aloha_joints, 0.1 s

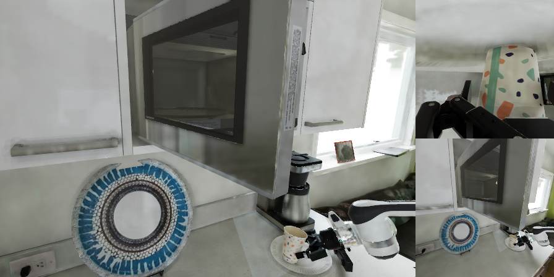R joints 86 -70 -109 -127 9 160 -101, 614 -98 48, 58 69 -42, -75 66 5, 88. Camera 115 595 642, 84 -50 -20, -51 -86 1
[1.497, -1.224, -1.911, -2.210, 0.152, 2.785, -1.756, 1.00]

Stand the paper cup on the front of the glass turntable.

[1.515, -1.233, -1.917, -2.194, 0.152, 2.791, -1.752, 1.00]
